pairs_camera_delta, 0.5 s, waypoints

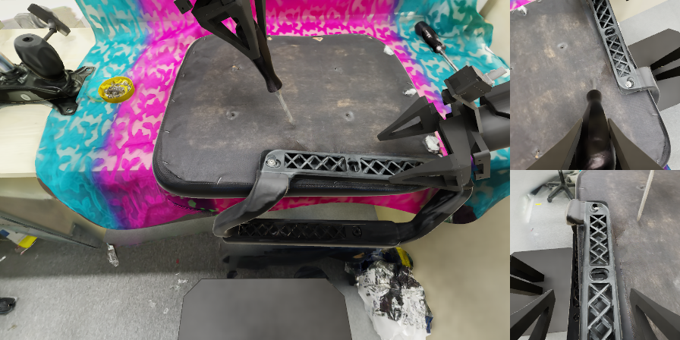R 204 -21 337, -76 28 58, 7 -85 52, 74. L 0 -167 300, 49 55 68, -38 83 -40, 24. Base. Camera 401, -1 -51 -86

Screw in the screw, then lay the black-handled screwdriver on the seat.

R: position x=+48 y=+5 z=-29 rotation rx=+0.8 ry=+0.2 rz=+0.2 grip=+1 | L: position x=-8 y=-16 z=+25 rotation rx=-4.4 ry=+2.1 rz=-12.2 grip=-24
